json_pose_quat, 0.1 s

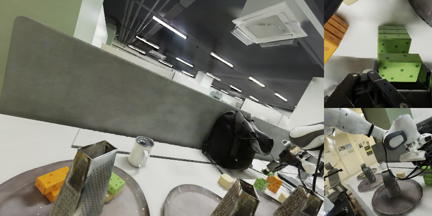R 629 -431 111, 29 1 -96, -4 100 0, 61. Camera 312 513 346, 88 -45 -16, -37 -86 36
{"arm": {"position": [0.629, -0.431, 0.111], "rotation": [0.147, -0.020, 0.989, 0.003], "gripper": 0.061}}

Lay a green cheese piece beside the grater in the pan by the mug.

{"arm": {"position": [0.628, -0.431, 0.114], "rotation": [0.145, -0.022, 0.989, 0.003], "gripper": 0.020}}
